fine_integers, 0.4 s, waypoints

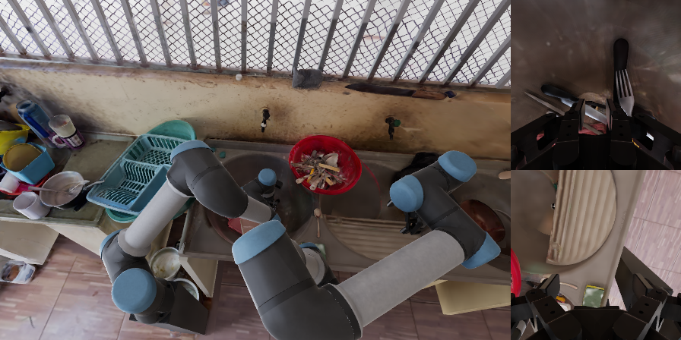R 267 -494 294, -2 3 -100, -97 -23 2, 85. L 506 -82 -158, 5 -2 -100, -48 -88 0, 26. Camera -118 -49 1072, 56 2 -83, 8 -100 2
26672,-49435,29377,-24533,19438,618,8497,50630,-8214,-15754,30353,-7686,818,2604

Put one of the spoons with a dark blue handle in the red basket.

26678,-49444,29379,-24529,19433,632,8499,50598,-8887,-18933,30312,-7836,818,2634
